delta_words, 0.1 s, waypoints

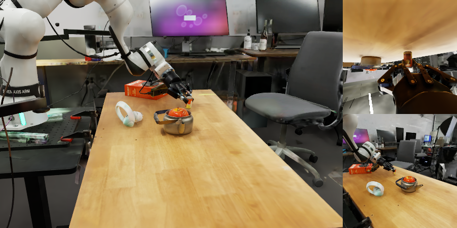R 78 385 1310, 56 52 -65, 76 -1 65, 26. Camera 435, 0 33 95, 100 0 0

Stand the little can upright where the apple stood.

R down 7 tipnear 1 ccw 1 close 26
